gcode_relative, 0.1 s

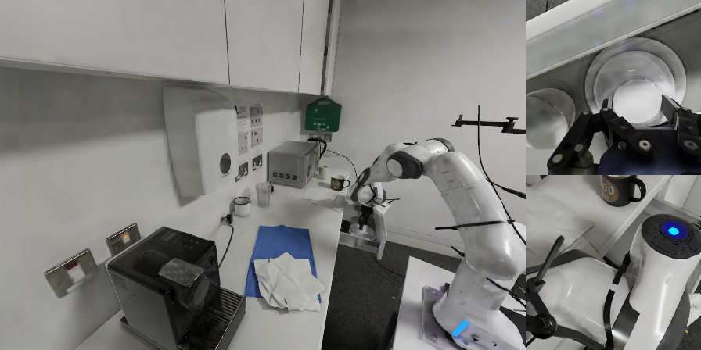R 418 -420 -148, 0 0 -100, 9 100 0, 67. Camera 228 782 606, 60 -71 -36, -76 -65 0

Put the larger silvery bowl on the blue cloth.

G91 G1 X-0.1 Y0.2 Z14.1 A0.0 B0.0 C-1.4 S27.6
